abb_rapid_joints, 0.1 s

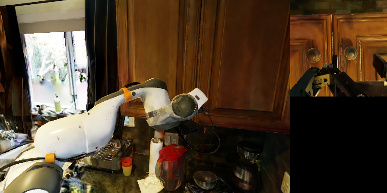R joints 25 8 -19 -79 64 133 -68, 741 222 610, 61 73 -32, -76 64 0, 59. Camera 237 -407 856, 39 89 -23, 91 -41 0
MoveAbsJ [25.4,8.4,-19.2,-78.8,64.2,132.8,-68.4], vmax, fine, tool0;
g_MoveTo 58.7;

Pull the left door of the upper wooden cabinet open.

MoveAbsJ [26.1,13.2,-18.6,-73.7,64.4,135.3,-66.6], vmax, fine, tool0;
g_MoveTo 58.9;
